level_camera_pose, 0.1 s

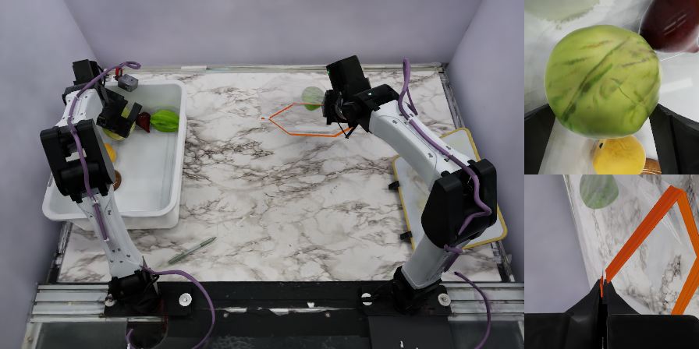R 152 753 625, 5 76 65, -6 65 -76, 2. L -449 900 684, -4 87 49, 90 25 -36, 90. Camera 970, -1 87 50, 100 2 0
R538688406505576565494565424002 L388725421496587549590525464090

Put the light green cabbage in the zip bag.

R538688406506576565494565424000 L388727424495586551590526466090
